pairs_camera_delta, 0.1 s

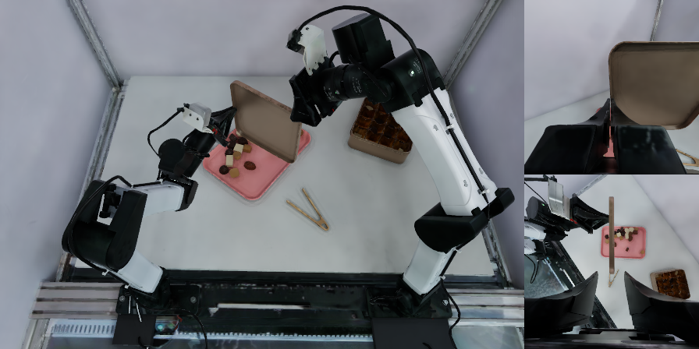R 79 -139 721, -64 -7 77, 59 -69 43, 48. L -76 -158 873, 55 -83 11, 81 50 -31, 2. Camera 946, -1 -51 -86

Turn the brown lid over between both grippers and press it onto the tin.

R: position x=-3 y=+12 z=+25 rotation rx=-4.5 ry=+5.2 rz=-3.0 grip=-12 | L: position x=+0 y=+0 z=+0 rotation rx=+0.0 ry=+0.0 rz=+0.1 grip=-2
